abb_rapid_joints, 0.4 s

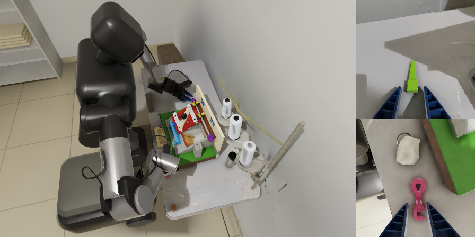R joints -2 -78 49 -130 137 -47 73, 158 -238 30, 7 26 -96, 96 -27 0, 25. L joints -37 60 -87 -94 -44 39 -33, 421 238 16, 80 -20 -57, -24 -97 0, 30. Camera 115 -677 1085, 14 58 -80, 97 -23 0
T_ROB_R: MoveAbsJ [-2.4,-78.2,48.7,-129.6,136.7,-47.0,73.1], vmax, fine, tool0;
T_ROB_R: g_MoveTo 25.0;
T_ROB_L: MoveAbsJ [-36.6,59.5,-86.9,-94.3,-43.9,38.7,-33.2], vmax, fine, tool0;
T_ROB_L: g_MoveTo 29.8;

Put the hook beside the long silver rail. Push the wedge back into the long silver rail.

T_ROB_R: MoveAbsJ [-2.7,-77.0,49.1,-128.6,137.3,-47.2,72.7], vmax, fine, tool0;
T_ROB_R: g_MoveTo 24.7;
T_ROB_L: MoveAbsJ [-37.0,58.5,-86.7,-92.7,-43.8,38.0,-33.6], vmax, fine, tool0;
T_ROB_L: g_MoveTo 30.0;
